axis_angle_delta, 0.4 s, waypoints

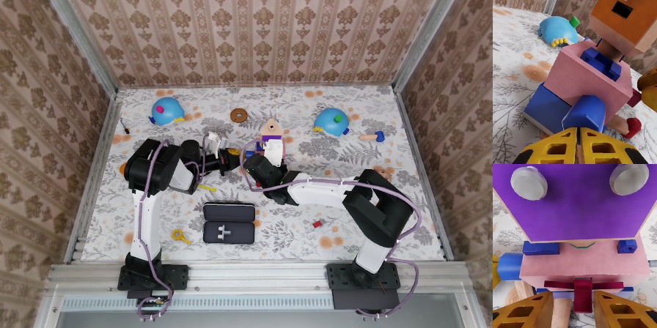R 341 -42 97, 81 2 -59, -1 -100 -5, 27. L 384 44 63, 29 -95 -11, -82 -30 49, 0. Camera -154 6 958, 49 2 -87, 0 -100 -3

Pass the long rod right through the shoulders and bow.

right position: -3.1 -3.7 2.1; rotation: -0.12 0.61 -0.78 8.6; gripper: 2.8
left position: 0.0 0.0 0.0; rotation: 0.23 0.93 -0.28 0.1
